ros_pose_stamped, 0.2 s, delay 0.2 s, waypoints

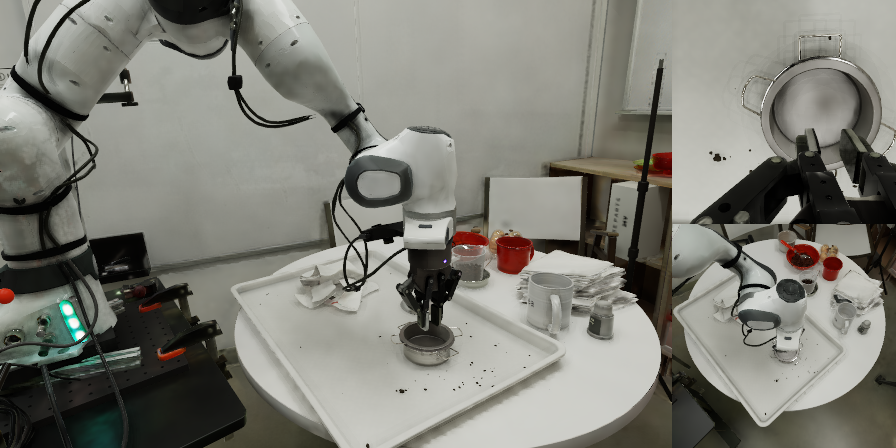R 543 -310 80, 0 0 -100, 99 -11 0, 23. Camera 47 -792 485, 51 81 -29, 83 -56 -7
pose: {position: {x: 0.5427, y: -0.3102, z: 0.0804}, orientation: {x: -0.744, y: -0.668, z: -0.001, w: 0.001}}
gripper: {position: 0.0233}

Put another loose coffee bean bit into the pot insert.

pose: {position: {x: 0.5466, y: -0.3497, z: 0.0886}, orientation: {x: -0.744, y: -0.669, z: -0.001, w: 0.002}}
gripper: {position: 0.0228}
